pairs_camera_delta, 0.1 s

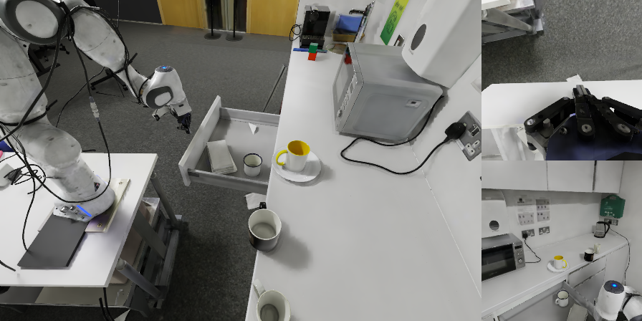R -271 -149 1085, 8 62 78, 20 -77 60, 1. Camera 629, 0 -68 -74

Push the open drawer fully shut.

position x=+3 y=+6 z=+4 rotation rx=+0.0 ry=+0.2 rz=+0.8 grip=-1
